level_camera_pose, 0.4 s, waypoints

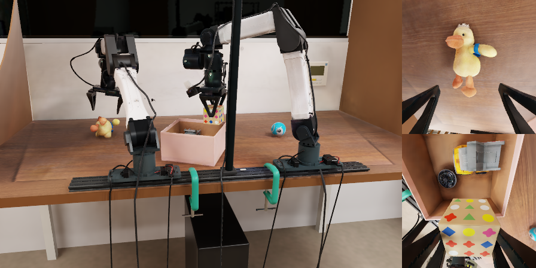R 44 268 1089, 2 100 -1, 34 0 94, 55. L -377 307 1281, -17 99 -2, 98 17 5, 92. Camera 422, 0 30 95, 100 0 0
R511567522502600499534500594055 L406577570483599498598517505092

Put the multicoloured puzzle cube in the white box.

R507566522500600500528500596013 L406577570483599498598517505093
